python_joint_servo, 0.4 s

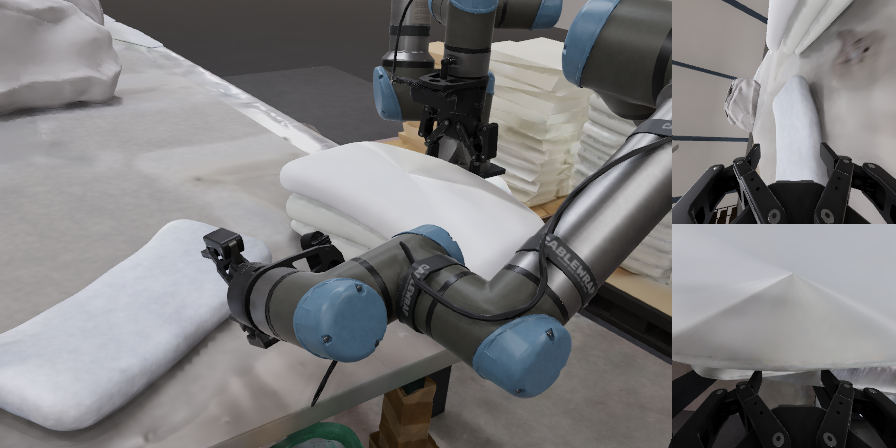R joints -28 -79 -129 -62 91 54, 287 -91 130, 0 0 -100, 12 -99 0, 88. L joints -88 -144 -67 -68 22 176, 771 -8 96, -6 -92 -38, -22 38 -90, 88. Camera 1096 674 563, -53 -72 -45, -82 57 5
right.servo_j([-0.492, -1.381, -2.253, -1.080, 1.596, 0.948])
right.gripper.move(0.088)
left.servo_j([-1.539, -2.513, -1.168, -1.191, 0.386, 3.077])
left.gripper.move(0.088)

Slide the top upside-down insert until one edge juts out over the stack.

right.servo_j([-0.539, -1.429, -2.210, -1.073, 1.597, 0.900])
left.gripper.move(0.087)
